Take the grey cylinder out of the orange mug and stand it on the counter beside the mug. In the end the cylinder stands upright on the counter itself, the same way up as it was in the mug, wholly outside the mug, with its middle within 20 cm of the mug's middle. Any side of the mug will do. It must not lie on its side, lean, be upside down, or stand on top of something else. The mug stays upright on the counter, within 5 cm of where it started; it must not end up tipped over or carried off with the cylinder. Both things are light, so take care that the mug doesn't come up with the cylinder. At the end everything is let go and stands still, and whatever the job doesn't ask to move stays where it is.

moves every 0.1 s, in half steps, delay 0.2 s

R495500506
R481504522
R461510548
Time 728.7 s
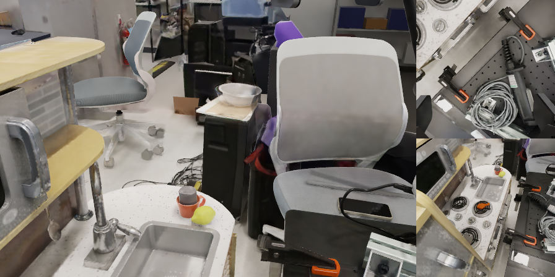C524 R524506322498600500584502554085

R442520577
R428530604
R417546627
R410562648
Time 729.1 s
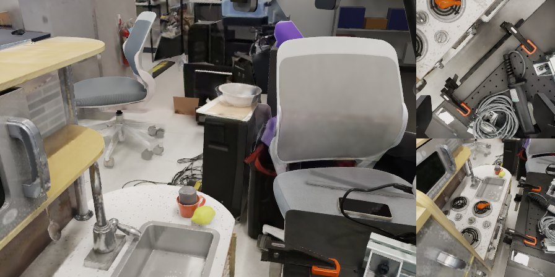C524 R516508332497600501584502554085

R406582666
R411604679499500497500
R419626687
R432648693
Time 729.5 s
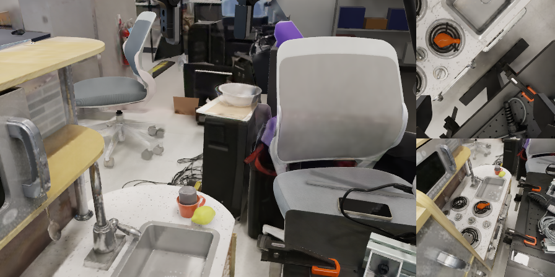C524 R497522364498600501584502554085

R446666690
R464682683
R479692670499500497500
R494696655
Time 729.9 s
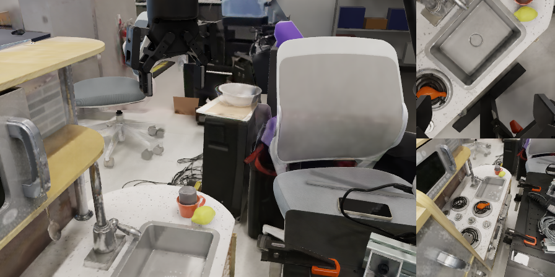C524 R487547395498600501584501554085

R506692634
R518680613
R524662589
R525636566
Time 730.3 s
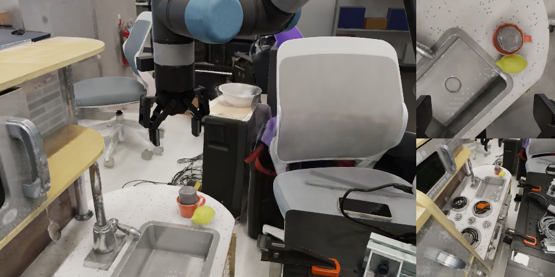C524 R486581422499600501584500554085

R522606545
R515566526
R509532510
R504510502
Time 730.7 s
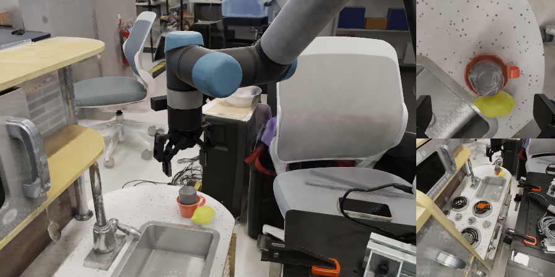C524 R489605435499600501584500554085

R503506497
R503506497
R503506497
R503506497
R503504499
R503504499
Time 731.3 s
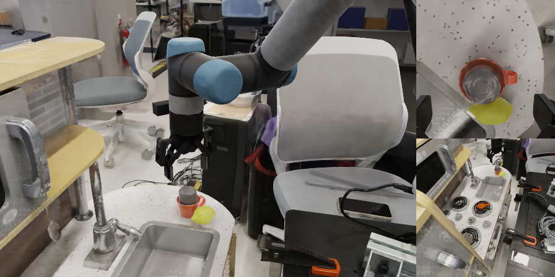C524 R490606435499600501584500554085

hold
hold
hold
hold
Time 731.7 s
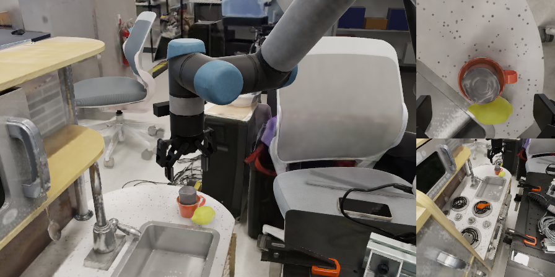C524 R490607435500600500584500554085

R500508500
R497518501
R497524501
R497524503
R495522502
R495524502
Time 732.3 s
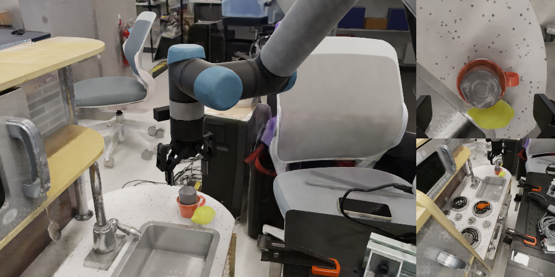C524 R490610435500600500584500554085

R495524502
R495524502
R495520502
R496518500
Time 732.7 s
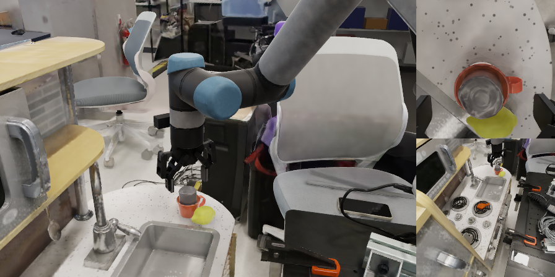C524 R490615435500600500584500554085

R496512500498500499489
R496508500498500499489
R496502500500500500460
R497500501502500501460
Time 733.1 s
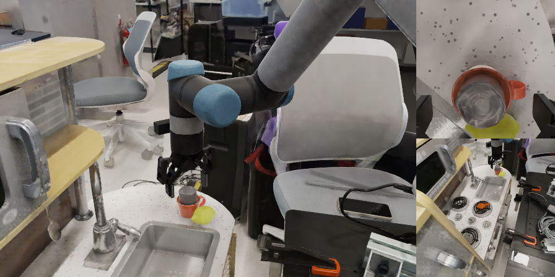C524 R490618436500600499584500554079

R497498501502500501462
R496498500500500500476
R496498500500500500491
hold
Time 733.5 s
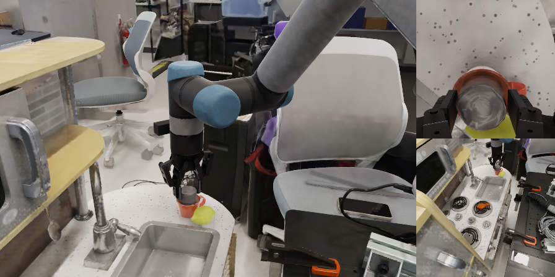C524 R490618436500600499584500554039

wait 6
R500492500
R500484500
R500464500
R500450500
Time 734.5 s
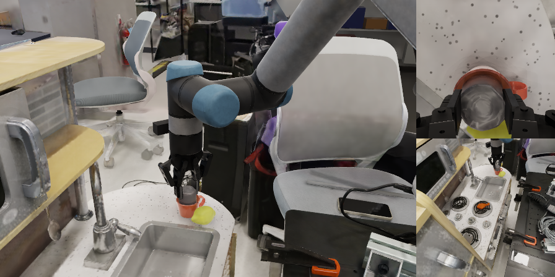C524 R489618436500600499584500554034

R500438500
R499436502
R499456502
R499478502
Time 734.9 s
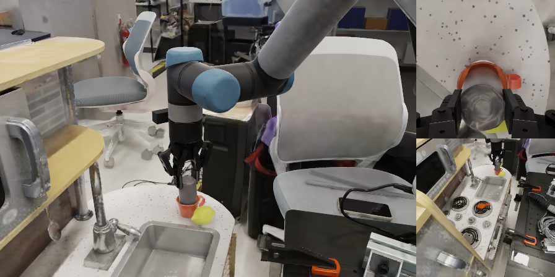C524 R489610435500600499584500554034

R500494500
R500494500
R500496500
hold
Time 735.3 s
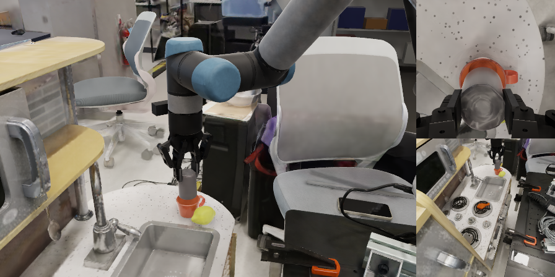C524 R489606436500600499584500554034

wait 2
R493498510
R487500520
R486502522
R487506520
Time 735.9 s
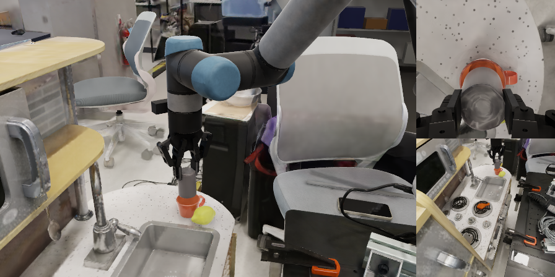C524 R489605437500600500584500554034

R486506522
R487508520
R488510521
R487510520
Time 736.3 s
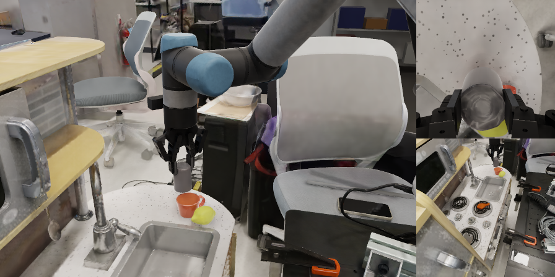C524 R485604442500600500584500554034

R487510518
R487514518
R488518521
R489518519
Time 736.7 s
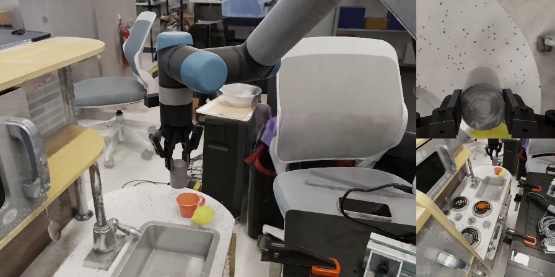C524 R483605445500600500584500554034

R491522516
R491528516
R492528514
R494530508
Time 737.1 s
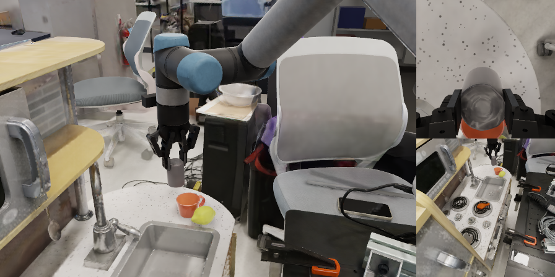C524 R481606449500600500584500554034

R496534505
R496534505
R498536504
R500538500
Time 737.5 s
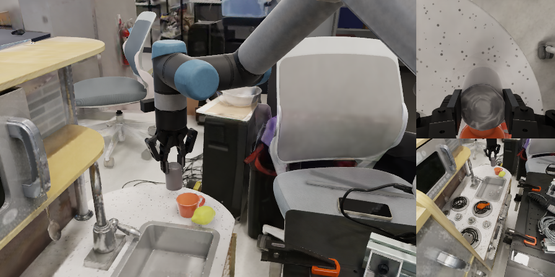C524 R479611451500600500584500554034

R501536498
R501532498
R501532498
R501528498
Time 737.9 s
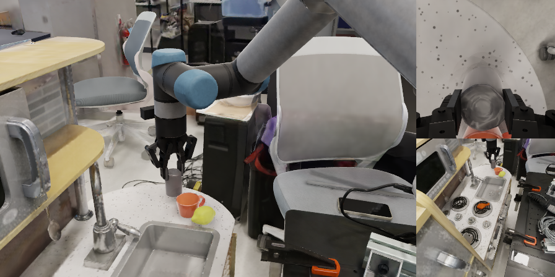C524 R479615451500600500584500554034

R501522498
R501514498500500500521
R501512498500500500521
R501510498498500499519
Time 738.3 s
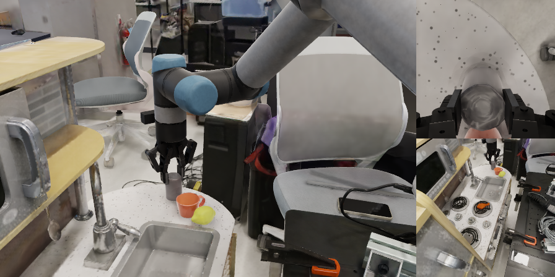C524 R479618451500600500584500554035

R501508498498500499508
R501510498
R501508498
R501504498
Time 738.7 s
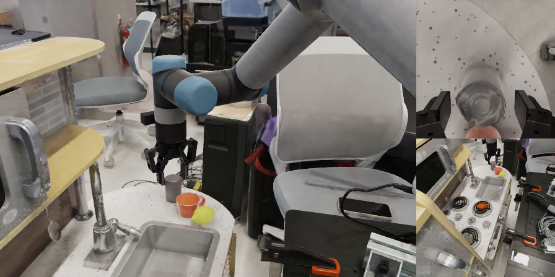C524 R479618451500600500584500554055

hold
hold
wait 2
R500486500500500500517
R500472500500500500517
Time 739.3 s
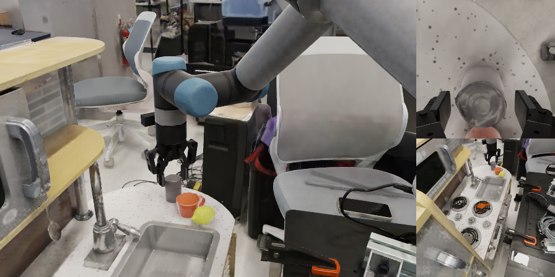C524 R479619451500600500584500554055

R500442500500500500528
R499422502500500500517
R499414502500500500513
R499420502
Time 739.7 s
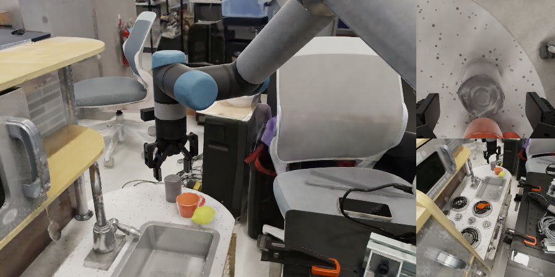C524 R479612451500600499584500554084

R499448502
R498472504
R499492502
R499492502
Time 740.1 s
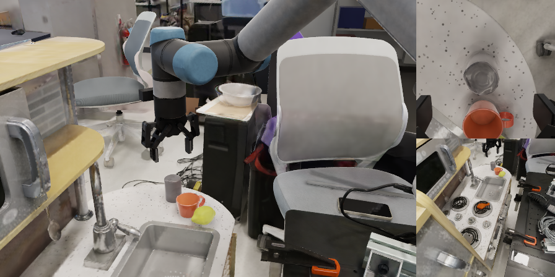C524 R479603451500600499584500554085

R499492502
R498492504
R499494502
R499496502
hold
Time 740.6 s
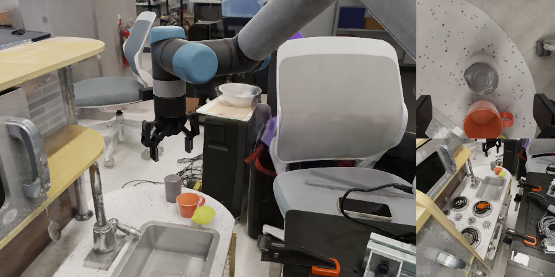C524 R479602451500600499584500554085

hold
hold
hold
hold
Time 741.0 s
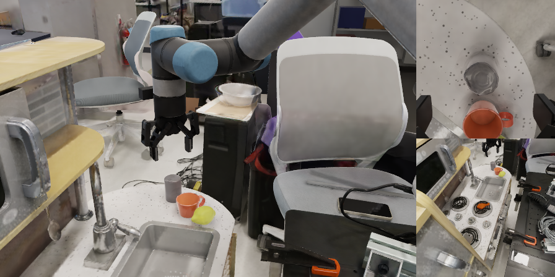C524 R479602451500600499584500554085

hold
hold
hold
hold
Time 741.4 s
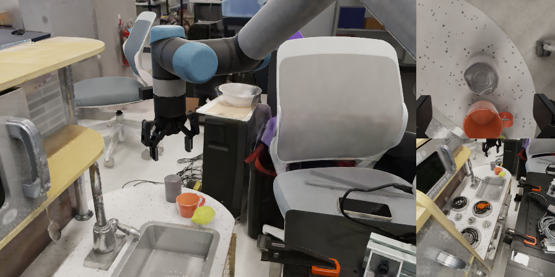C524 R479602451500600499584500554085

hold
hold
hold
hold
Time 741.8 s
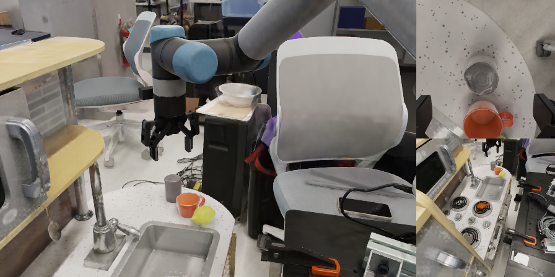C524 R479602451500600499584500554085

hold
hold
hold
hold
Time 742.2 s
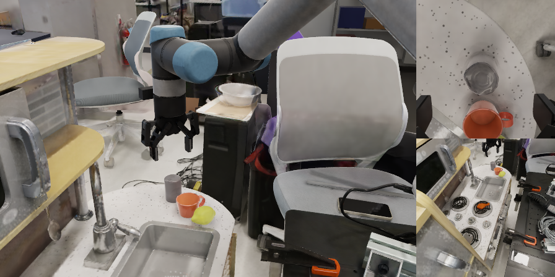C524 R479602451500600499584500554085

done
